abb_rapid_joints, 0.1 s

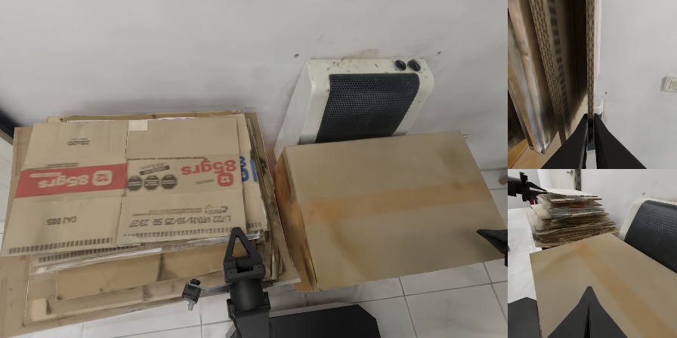R joints -2 41 6 -75 -14 63 -20, 364 -268 154, 46 87 -20, 88 -47 1, 0. L joints -12 -19 -3 107 111 15 12, 408 282 188, 98 5 -21, 21 1 98, 6. Camera 315 322 733, 38 -15 -92, -12 -99 11
T_ROB_R: MoveAbsJ [-1.6,41.1,6.1,-75.4,-13.6,63.3,-19.9], vmax, fine, tool0;
T_ROB_R: g_MoveTo 0.0;
T_ROB_L: MoveAbsJ [-11.8,-19.4,-3.5,107.5,110.9,15.4,12.2], vmax, fine, tool0;
T_ROB_L: g_MoveTo 6.3;

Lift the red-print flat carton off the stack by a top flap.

T_ROB_L: MoveAbsJ [-12.3,-19.3,-4.1,105.9,109.6,13.3,12.2], vmax, fine, tool0;
T_ROB_L: g_MoveTo 0.0;
